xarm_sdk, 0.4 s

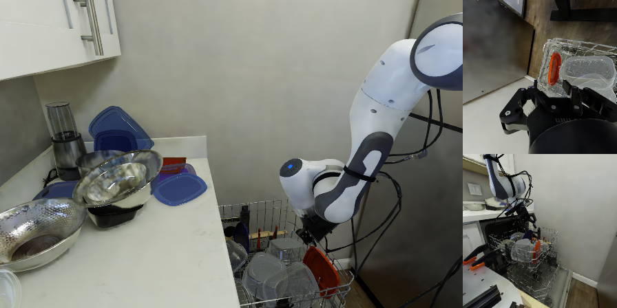R 465 25 -99, 6 -48 -88, -15 86 -48, 66. Camera -110 514 515, 88 -25 -40, -27 -96 1
arm.set_servo_cartesian([464.9, 24.8, -99.3, -151.2, -1.1, -170.5])
arm.set_gripper_position(641)

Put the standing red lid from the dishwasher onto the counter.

arm.set_servo_cartesian([486.4, 15.1, -146.1, -150.7, -0.3, -170.7])
arm.set_gripper_position(637)
